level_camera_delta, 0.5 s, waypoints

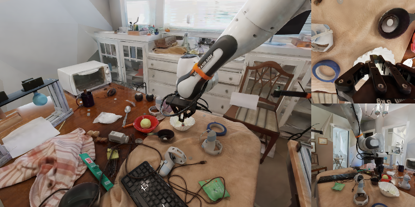R 142 499 653, 2 100 7, -90 -1 44, 18. Camera 616, 0 52 85, 100 0 0

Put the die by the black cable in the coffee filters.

R507541549491491502482
